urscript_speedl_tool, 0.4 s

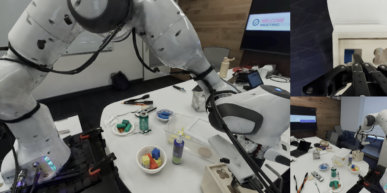R 295 484 287, -2 100 -2, -17 2 98, 1. Camera 652, -1 46 89, 100 2 0

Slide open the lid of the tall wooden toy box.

speedl(in_tool([0.000, 0.000, -0.001, 0.00, -0.02, -0.01]), a=5)
rq_move(255)
